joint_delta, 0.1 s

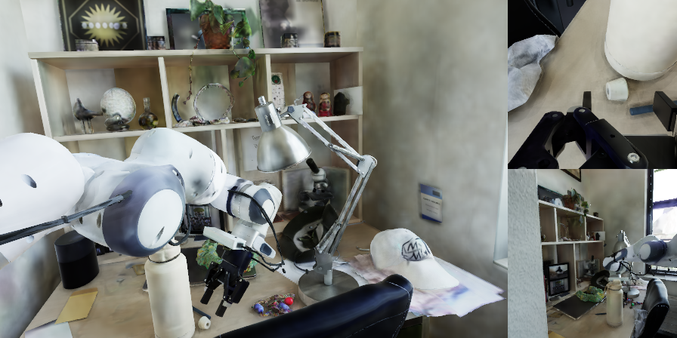R joints -9 66 10 -54 5 80 19, 598 25 46, -62 25 -74, 39 92 -1, 64. Camera 63 -385 523, 88 44 -19, 43 -90 -6

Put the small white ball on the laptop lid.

R500488501466497524491471
